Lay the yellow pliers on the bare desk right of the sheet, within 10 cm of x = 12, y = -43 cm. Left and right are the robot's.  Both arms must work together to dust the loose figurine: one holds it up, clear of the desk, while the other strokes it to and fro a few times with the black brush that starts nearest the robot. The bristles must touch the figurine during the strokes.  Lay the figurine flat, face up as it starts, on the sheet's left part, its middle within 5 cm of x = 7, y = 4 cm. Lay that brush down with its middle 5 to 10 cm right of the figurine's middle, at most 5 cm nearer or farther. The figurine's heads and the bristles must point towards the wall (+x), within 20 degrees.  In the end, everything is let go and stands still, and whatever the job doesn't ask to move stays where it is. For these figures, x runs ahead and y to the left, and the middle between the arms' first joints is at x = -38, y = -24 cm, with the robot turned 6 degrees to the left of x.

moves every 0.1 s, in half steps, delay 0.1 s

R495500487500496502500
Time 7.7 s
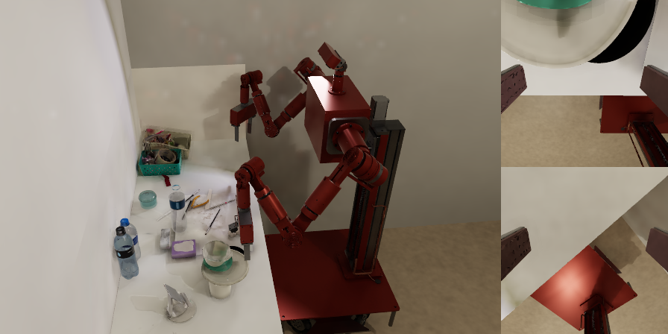C534 R488790748496600502561501579094e522767724 L494781540504600500489501599094e532754527

R488498481502492504500 L500502496
R477498455503484508494 L500504496
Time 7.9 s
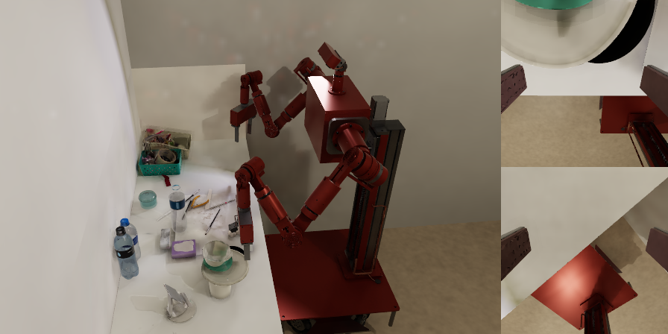C534 R488790746495600501560502580094e523767722 L494781540503600500489501599094e532754527

R467500434503478512494 L500502498
R461500411502472514490
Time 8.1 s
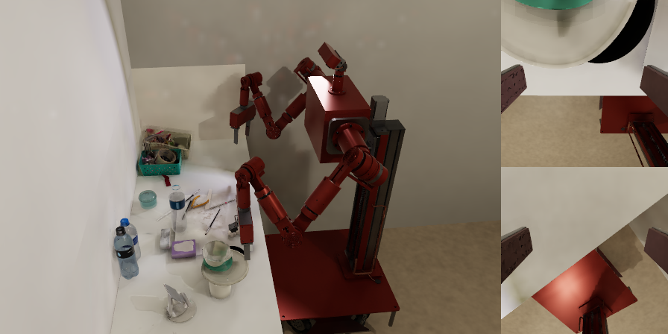C534 R485790740492600501555503584091e525766718 L494781540503600500489501599094e532754527

R457500397502468516491 L500502496
R455500393502466516489e529506475
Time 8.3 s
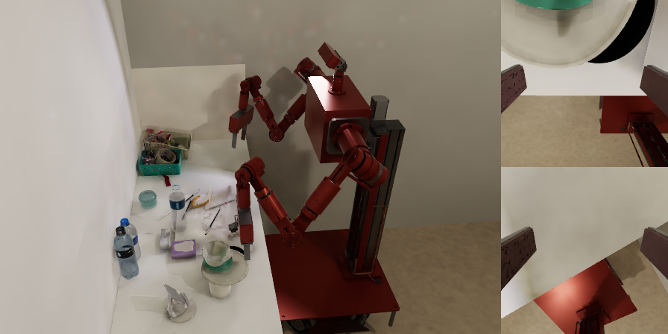C534 R481790730486599501545506589084e529766712 L494781540503600500489501599094e532754527

R453500392504466517491e521510490
R455500395504466517490
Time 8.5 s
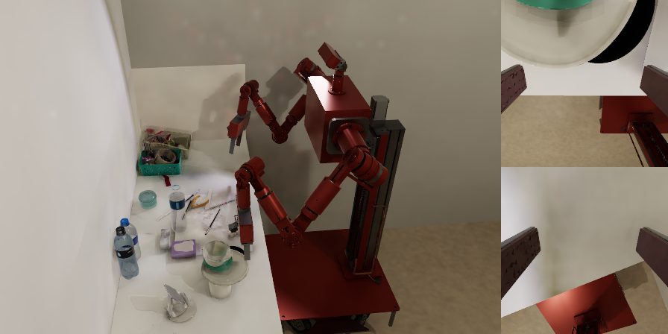C534 R477791717481598499533508594077e533766708 L494781540503600500489501599094e532754527

R455500391502466518492
R453500390502466518489e507502495
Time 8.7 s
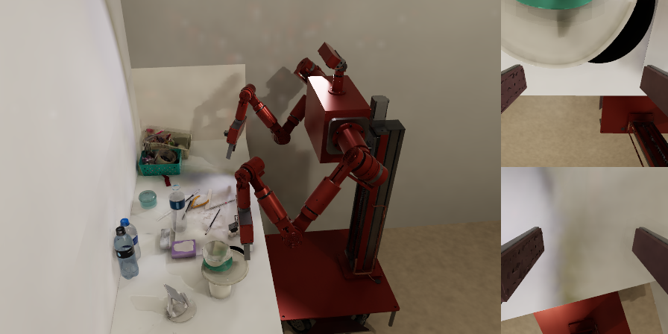C534 R472791706475597497521508598071e535766706 L494781540503600500489501599094e532754527

R453500392504466517491e493502505
R453500394504466517489
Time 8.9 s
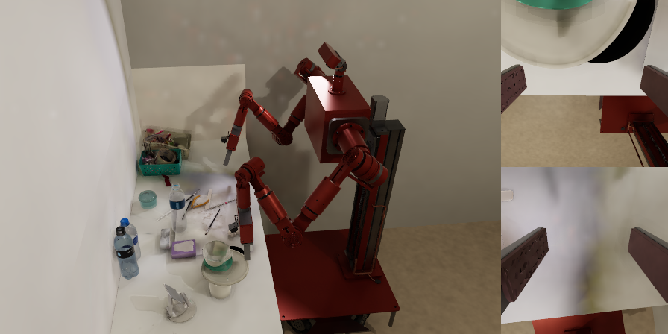C534 R468792693470595494507509599064e537766705 L494781540504600500489501599094e532754527

R453500392502466518491
R455500393502466518490e477492506
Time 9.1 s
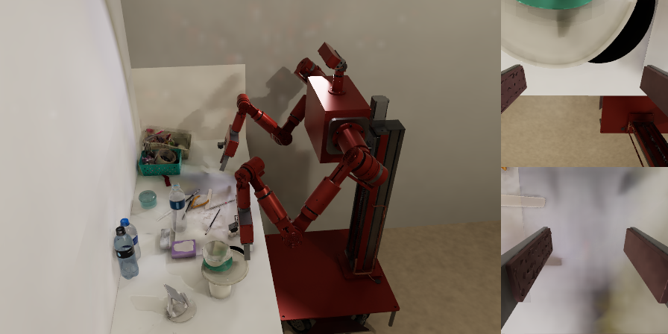C534 R463792681465593491494508600057e536766704 L494781540504600500489501599094e532754527

R455500393504466517491e469488507
R453500394504466519489
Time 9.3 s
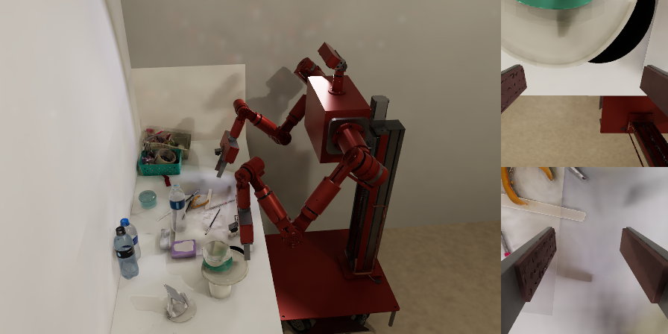C534 R459792668461591486480507598050e534765704 L494781540504600500489501599094e532754527

R453500394502466518491
R458508407502474514492e461476504
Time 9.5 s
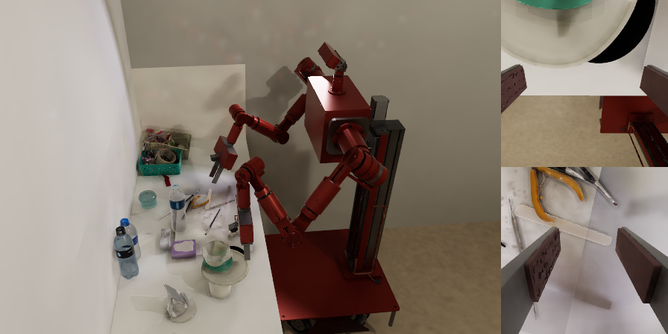C534 R454793657458589482468504595043e531763704 L494781540504600500489501599094e532754527

R460512419503480512495
R467518436501490506500
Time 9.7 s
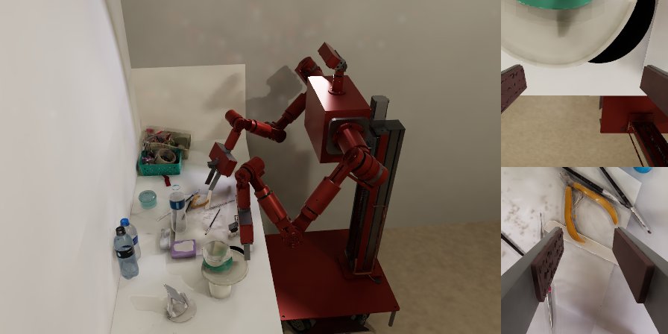C534 R451794646456587477459503591039e528760703 L494781540504600500489501599094e532754527

R471522451
R479514470
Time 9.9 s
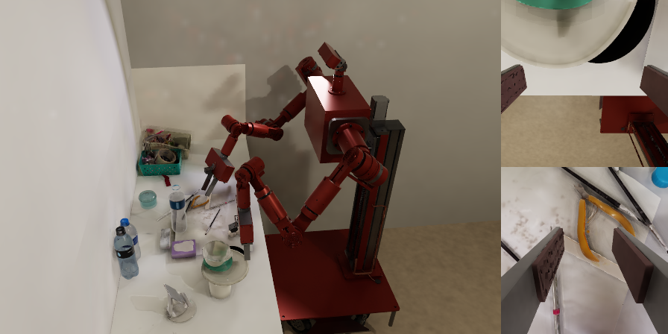C534 R448797640455586477457502590038e524757703 L494781540504600500489501599094e532754527

R484508484
R488502495
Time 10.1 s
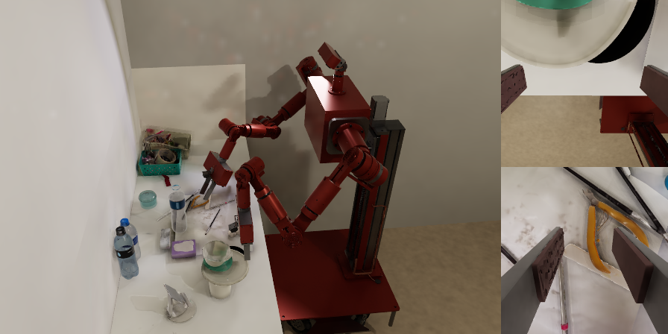C534 R447799637455586477457502590038e522755703 L494781540504600500489501599094e532754527

R492498503
R491498505
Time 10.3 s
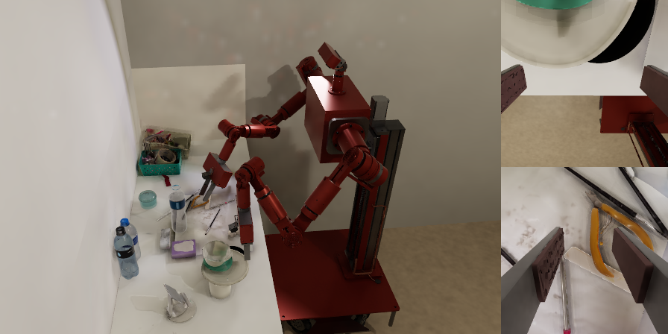C534 R446799636455586477457502590038e521754703 L494781540504600500489501599094e532754527

R494498503
R494498503
R491500505
R496500504
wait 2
R492506499500500500495
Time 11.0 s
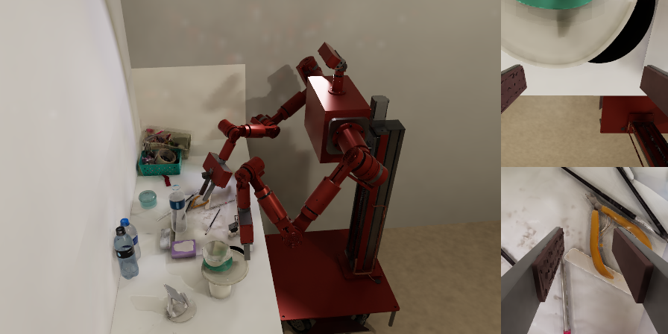C534 R446799636455586477457502590038e521754703 L494781540504600500489501599094e532754527

R484512498500502502495
R474524499500504502489
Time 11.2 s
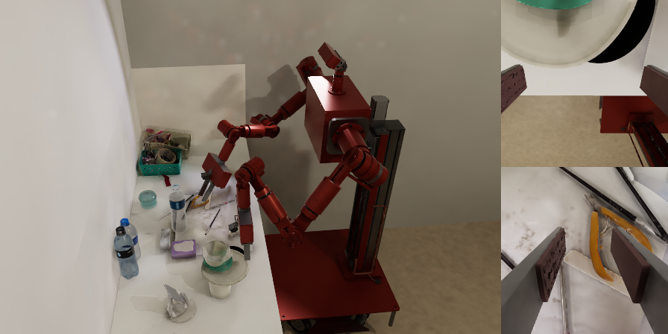C534 R445800636454586477457502590035e521753703 L494781540504600500489501599094e532754527

R468536499500506500490
R480532500500504500495
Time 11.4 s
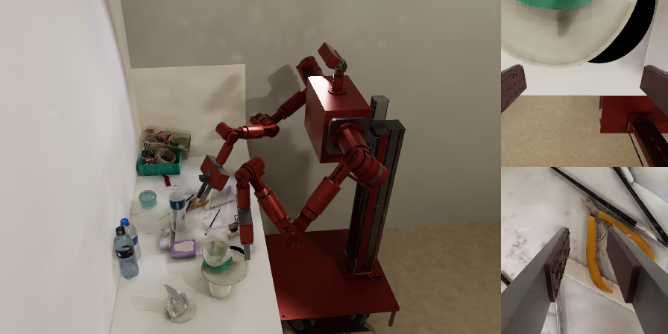C534 R442803635454586478458501591028e520752703 L494781540504600500489501599094e532754527

R492526499
R498522500
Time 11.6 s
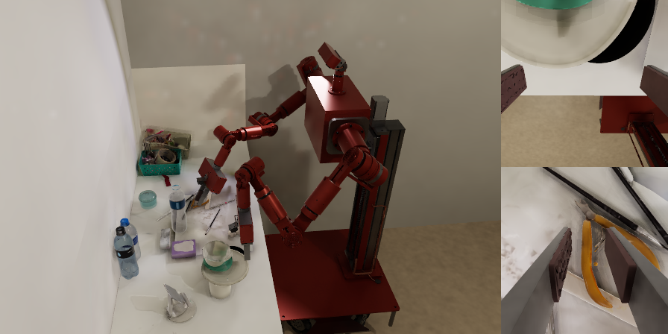C534 R440806635453586478459501591026e519751703 L494781540504600500489501599094e532754527

R500514500
R500506500
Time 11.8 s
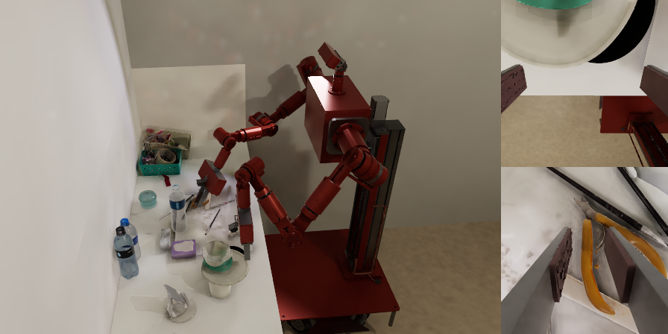C534 R440808635453586478459501591025e519752703 L494781540504600500489501599094e532754527

hold
hold
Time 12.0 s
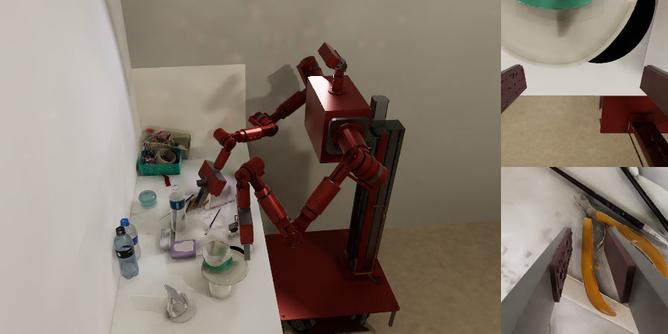C534 R440808635453586478459501591025e519752703 L494781540504600500489501599094e532754527

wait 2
R500502500
R500504500
R500504500
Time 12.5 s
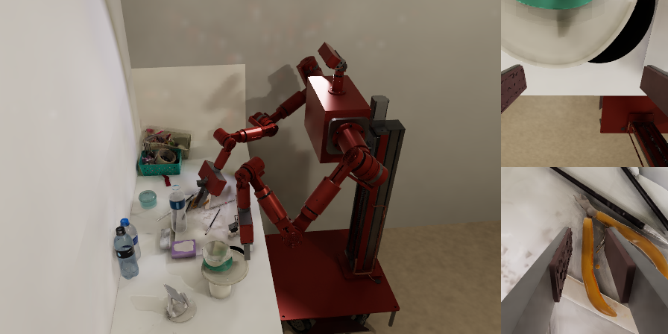C534 R440808635453586478459501591025e519752703 L494781540504600500489501599094e532754527

R500504500
R500506500
